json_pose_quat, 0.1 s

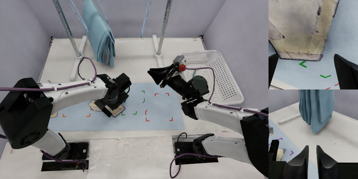R 322 -88 211, 63 77 13, 78 -63 -7, 12. L 212 80 31, 15 10 -98, 75 -66 5, 90. Camera -10 7 692, 44 -3 -90, -1 -100 3
{"right": {"position": [0.322, -0.088, 0.211], "rotation": [0.344, -0.606, -0.261, -0.668], "gripper": 0.012}, "left": {"position": [0.212, 0.080, 0.031], "rotation": [0.014, -0.906, -0.415, -0.088], "gripper": 0.090}}

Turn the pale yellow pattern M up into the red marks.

{"right": {"position": [0.322, -0.088, 0.212], "rotation": [0.343, -0.605, -0.261, -0.669]}, "left": {"position": [0.206, 0.085, 0.024], "rotation": [0.035, -0.906, -0.414, -0.079], "gripper": 0.091}}
